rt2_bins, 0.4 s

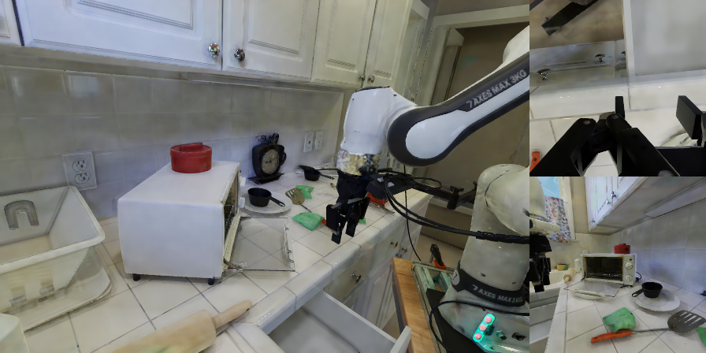R 329 54 111, 0 -1 -100, 54 84 -1, 53. Camera 348 647 435, 29 -90 -31, -94 -33 6

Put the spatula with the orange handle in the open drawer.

0 140 82 128 126 125 119 102
